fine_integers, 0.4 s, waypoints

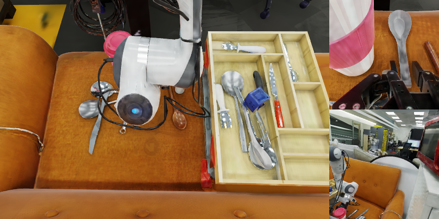R 348 -1 31, -69 13 -71, 20 98 -1, 28. Camera 776 -18 634, -45 7 -89, 17 99 0
34841,-136,3123,-2357,-23529,-878,2756

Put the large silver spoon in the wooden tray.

34976,16,2361,-2363,-23661,-980,0
